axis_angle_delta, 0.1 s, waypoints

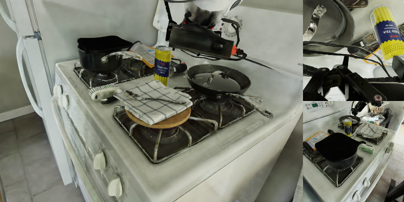R 682 19 166, 39 54 -75, -69 71 15, 73. Camera 228 -377 351, 54 65 -53, 79 -62 4

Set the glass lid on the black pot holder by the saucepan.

position: 1.2 -1.1 0.3; rotation: -0.33 0.51 -0.79 8.8; gripper: 6.7
